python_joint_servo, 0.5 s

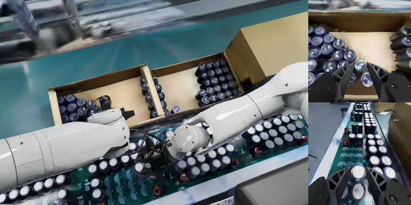R joints -26 -63 -24 -108 57 21 -4, 230 144 83, 0 72 -69, 100 0 0, 35. L joints 156 40 -129 -128 -134 -8 53, 418 185 184, 57 1 -82, 1 -100 0, 42. Camera 98 129 834, 44 -14 -89, -31 -95 0
right.servo_j([-0.447, -1.092, -0.418, -1.888, 0.991, 0.359, -0.062])
right.gripper.move(0.035)
left.servo_j([2.731, 0.692, -2.246, -2.232, -2.336, -0.144, 0.922])
left.gripper.move(0.042)

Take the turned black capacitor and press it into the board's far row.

right.servo_j([-0.464, -1.105, -0.431, -1.853, 0.976, 0.338, -0.057])
right.gripper.move(0.000)
left.servo_j([2.743, 0.699, -2.244, -2.224, -2.330, -0.150, 0.918])
left.gripper.move(0.041)
